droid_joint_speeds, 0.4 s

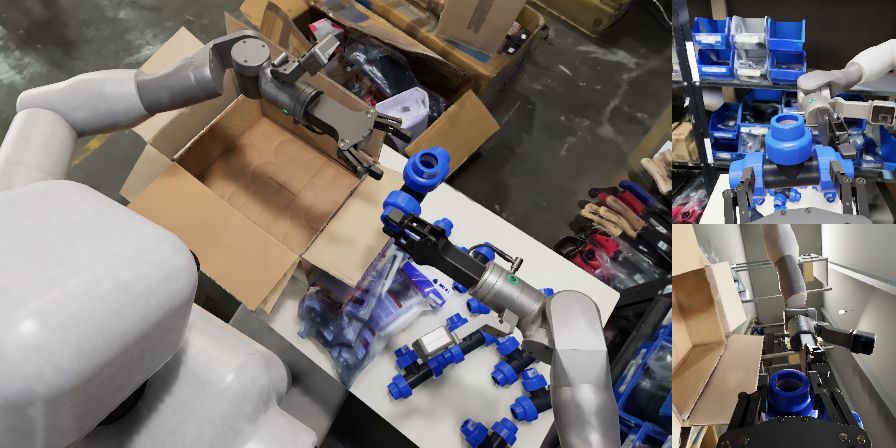R joints 73 87 -90 -108 -24 -59 -24, 329 -144 502, 10 99 0, 9 -1 100, 38. L joints -69 39 69 -93 -78 11 -46, 408 -92 538, -9 -100 0, -99 9 9, 72. Camera 108 -176 1058, 30 18 -94, 50 -86 0

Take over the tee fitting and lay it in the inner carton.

[0.00, -0.06, 0.00, -0.07, 0.07, 0.12, 0.09, 1.00, 0.00, -0.10, 0.01, 0.02, -0.01, 0.00, 0.07, 0.00]
